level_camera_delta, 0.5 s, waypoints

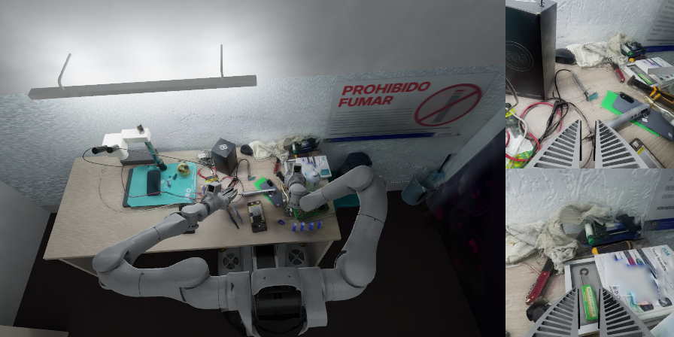R 184 1308 800, 7 65 76, 100 0 -9, 26. L -125 1273 674, 45 59 67, 89 -21 -41, 18. Camera 1367, -2 85 53, 100 2 0

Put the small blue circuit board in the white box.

R511486508495499494492 L504502506500502501506
